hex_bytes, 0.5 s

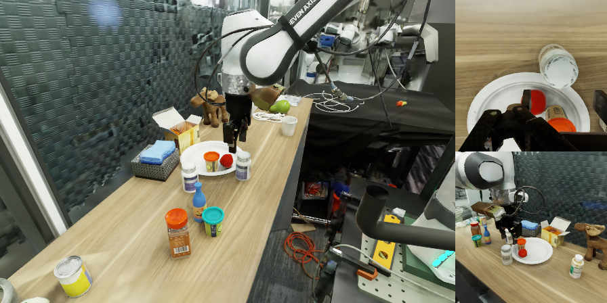R 30 361 629, 1 100 1, -43 2 -90, 65. Camera 470, 0 52 85, 100 0 0

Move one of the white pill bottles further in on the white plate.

89C7F17DB80A80282833E
